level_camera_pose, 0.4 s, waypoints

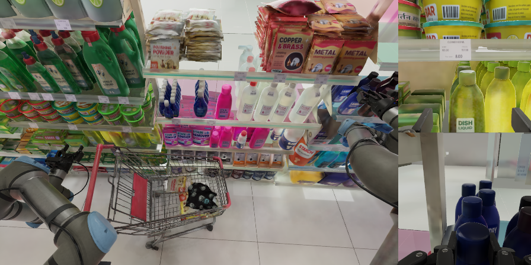R 768 598 678, -3 18 98, 100 0 3, 34. L -753 974 612, 9 3 100, 100 -1 -9, 87. Camera 511, 0 81 59, 100 0 0
R692649419497518598600500503034 L312744403509503600600499491087

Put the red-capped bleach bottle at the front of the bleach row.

R692650417496517598600500504055
